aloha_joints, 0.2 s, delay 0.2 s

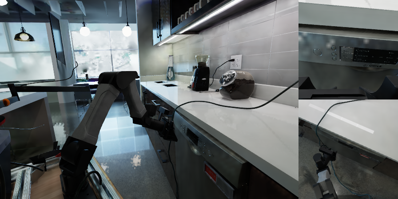R joints 22 131 65 34 42 19, 504 92 -133, 83 -39 -40, -40 -91 7, 49. Camera -37 -446 257, 57 79 -21, 80 -59 -5
[0.385, 2.293, 1.139, 0.587, 0.741, 0.329, 0.66]

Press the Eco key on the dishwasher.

[0.459, 2.167, 1.022, 0.595, 0.826, 0.409, 1.00]
